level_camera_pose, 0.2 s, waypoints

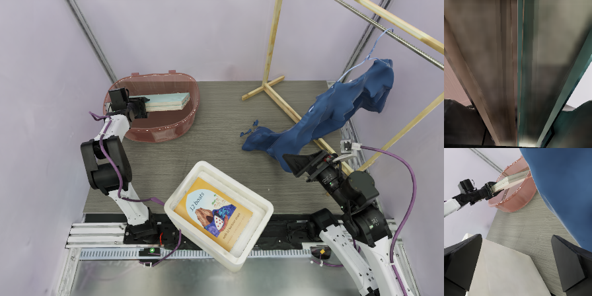R 205 653 336, -49 5 87, 62 72 31, 89. L -342 815 679, -3 64 77, -4 -77 64, 36. Camera 956, -2 87 49, 100 2 0
R551663334451505587562572531089 L414704420497564577496423564036

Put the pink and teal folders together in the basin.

R551663334450505587562572531089 L414707419493565575494424565025
